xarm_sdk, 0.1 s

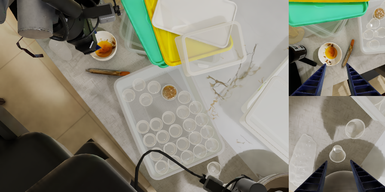R 265 -311 75, 0 0 -100, 97 26 0, 54. L 322 294 179, 29 -17 -94, -51 -86 0, 48. Camera 204 -4 965, 11 10 -99, 68 -74 0
right.set_servo_cartesian([265.2, -310.9, 74.9, 180.0, 0.1, 105.1])
right.set_gripper_position(446)
left.set_servo_cartesian([321.9, 294.3, 178.9, 179.8, -19.7, -30.3])
left.set_gripper_position(393)

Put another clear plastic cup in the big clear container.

right.set_servo_cartesian([264.0, -311.6, 60.9, 179.8, 0.2, 105.1])
right.set_gripper_position(408)
left.set_servo_cartesian([321.9, 294.4, 178.8, 179.7, -19.7, -30.3])
left.set_gripper_position(386)
